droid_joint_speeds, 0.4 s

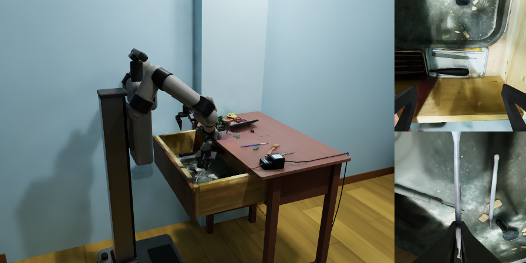R joints -59 37 -93 -99 -107 -42 -15, 321 -71 -111, 11 16 -98, -80 60 1, 5. L joints -55 73 -74 -142 -8 57 -58, 309 179 43, 2 0 -100, -100 2 -2, 89. Camera -359 -1634 722, 35 87 -34, 93 -37 0

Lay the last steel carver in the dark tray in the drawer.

[0.39, -0.12, 0.01, 0.10, -0.37, 0.15, -0.11, 1.00, 0.00, 0.00, 0.00, 0.00, 0.00, 0.00, 0.00, 0.01]
